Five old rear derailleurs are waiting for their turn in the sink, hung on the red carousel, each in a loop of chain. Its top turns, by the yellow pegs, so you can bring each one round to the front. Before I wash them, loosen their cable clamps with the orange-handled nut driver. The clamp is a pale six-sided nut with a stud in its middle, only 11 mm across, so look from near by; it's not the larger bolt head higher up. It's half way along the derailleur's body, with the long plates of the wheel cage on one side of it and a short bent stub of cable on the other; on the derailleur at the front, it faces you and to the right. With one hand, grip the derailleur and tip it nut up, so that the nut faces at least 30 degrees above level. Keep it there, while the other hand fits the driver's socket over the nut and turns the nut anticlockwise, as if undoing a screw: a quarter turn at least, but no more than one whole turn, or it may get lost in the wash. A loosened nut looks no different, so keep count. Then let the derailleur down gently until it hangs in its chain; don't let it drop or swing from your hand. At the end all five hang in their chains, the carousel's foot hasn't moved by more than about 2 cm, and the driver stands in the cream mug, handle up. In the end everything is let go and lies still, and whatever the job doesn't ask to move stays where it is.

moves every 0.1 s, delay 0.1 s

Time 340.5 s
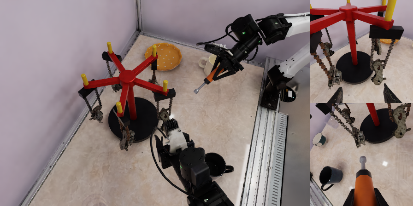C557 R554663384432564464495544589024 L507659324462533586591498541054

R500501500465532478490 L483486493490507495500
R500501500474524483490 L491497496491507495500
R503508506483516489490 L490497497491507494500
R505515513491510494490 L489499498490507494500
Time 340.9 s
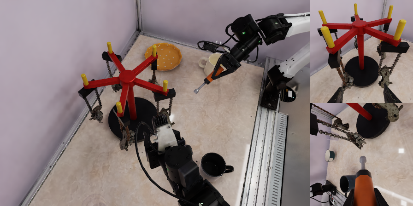C557 R554663384434566463523565573024 L500648320462533587592499540054

R508522518495506497490 L482492497490507494500
R508522514497503497490 L486497498492506494500
R505515506498501498490 L485501502491507494500
R501508500 L483505505491508493500
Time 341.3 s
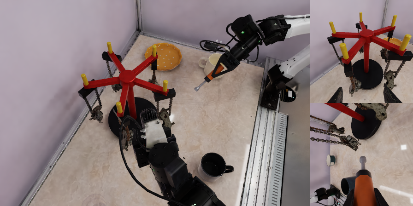C557 R556667390433565464533569565024 L493638318463533587592501539054

R501507498 L476501507491508493500
R501508499 L481506505492507493500
R502509499 L486511507493508493500
R502508499 L491516510493509492500
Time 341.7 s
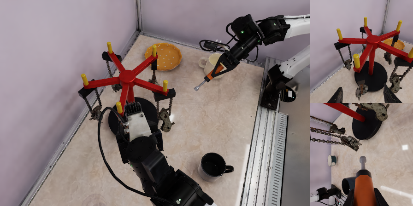C557 R556667390433564463532570564024 L485632319465535587593501537054

R501505499 L488515511493508493500
L487515510494507493500
L490516509494506493500
L494516508494506493500
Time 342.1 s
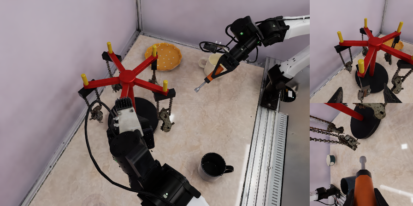C557 R556669390434565463533569564024 L480631321469536588595501532054

L494515508494506493500
L495516507494505494500
L494517507495505493500
L494519506495505493500
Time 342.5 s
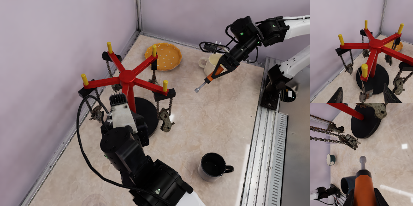C557 R556669389434565463532569564024 L477629322471536589595501530054

L496519506495505493500
L498519505495504493500
L501519505495504494500
L502519505495503494500
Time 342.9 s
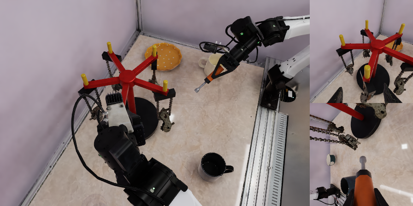C557 R556669389434565463532569564024 L476629322472537589596501529054

L501519505495503494500
L501519505495503494500
L501518504495503494500
L502514502496502495500
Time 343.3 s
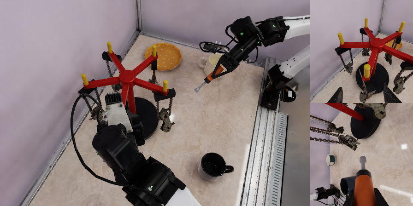C557 R556669389434565463533569564024 L475631323474539588596499528054

L503507501498502497500
L503500500
L501496500
L500496500
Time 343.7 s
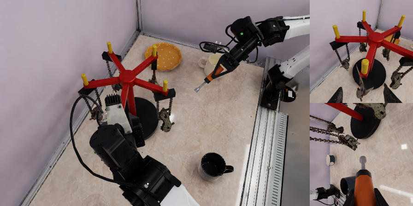C557 R556669389434565463533569564024 L476634323478543587596496526054

L500497500
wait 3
L498505512
L497510524500499501500
L494513532
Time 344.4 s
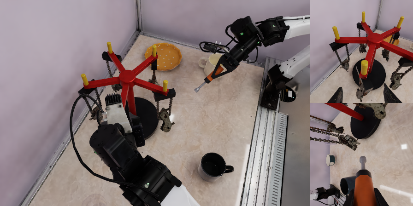C557 R556669389434565463533569564024 L476634324478543588597497526054

L491514536
L488511534501497501500
L486506530502496501500
L498501522503494501500
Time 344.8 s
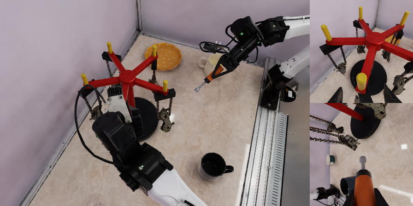C557 R556669389434565463533569564024 L475640334480544587597497524054

L510498515503494501500
L525495511502491501500
L534494507502489500500
L540487506503486501500
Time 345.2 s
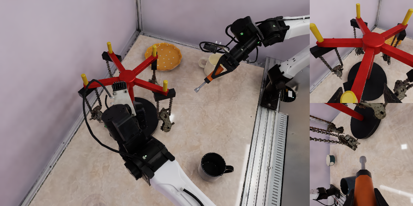C557 R556669389434565463533569564024 L478644340477545586596498527055

L546484508504485501500
L545484510505488500500
L548483515506488500500
L549483521507488500500
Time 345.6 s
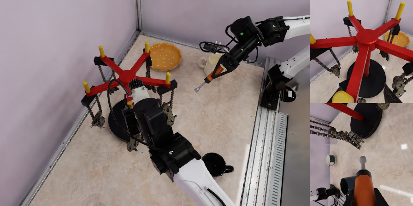C557 R556669389434565463533569564024 L487644341463547580591501541055

L549483527507485500500
L547484531507483500500
L532484523507487500500
L524485525507485500500
